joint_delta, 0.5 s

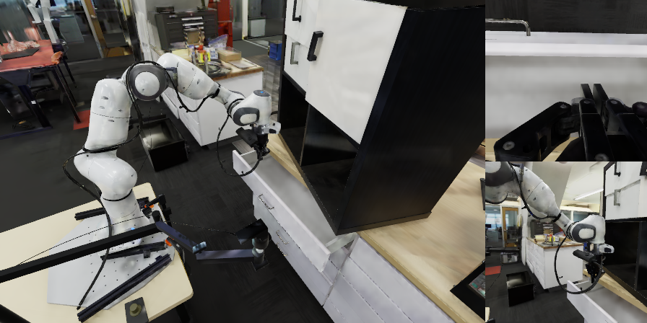R joints 26 26 -30 -107 19 132 -13, 643 -14 202, 4 2 -100, 2 100 2, 8. Camera 92 -775 919, 40 67 -62, 86 -51 -1

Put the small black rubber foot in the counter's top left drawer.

R429723568688549505506492
